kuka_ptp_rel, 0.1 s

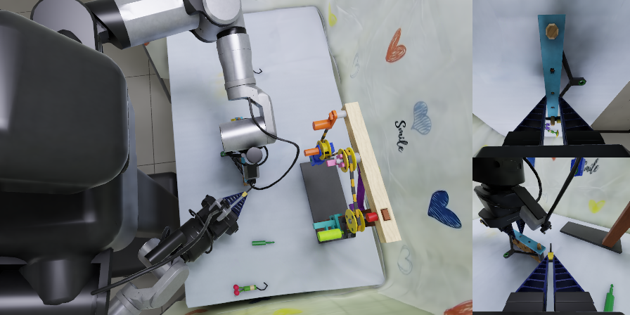R joints 19 -35 39 -122 15 11 -66, 286 -44 109, 75 57 -32, 61 -80 -1, 11. L joints -81 39 -90 -101 72 81 92, 308 125 74, 0 19 -98, -100 -3 0, 26. Camera 254 -169 970, 3 27 -96, 99 -12 0

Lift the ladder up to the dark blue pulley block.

R: GRIP(0.0)
L: PTP_REL {A1 0.21, A2 -0.49, A3 0.61, A4 1.28, A5 0.82, A6 0.38, A7 -2.37}
L: GRIP(11.6)
